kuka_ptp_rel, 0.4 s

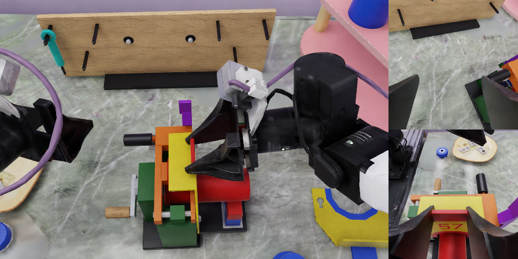R joints 28 83 51 12 -63 -17, 252 -3 224, -5 99 -16, 100 4 -2, 44. L joints -7 55 33 5 19 -10, 322 205 205, 86 -43 -27, -37 -89 26, 87. Camera 5 -10 706, 51 1 -86, 1 -100 -1

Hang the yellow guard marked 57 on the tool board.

R: PTP_REL {A1 -0.04, A2 0.00, A3 -0.14, A4 0.16, A5 -0.06, A6 -0.01}
R: GRIP(31.5)
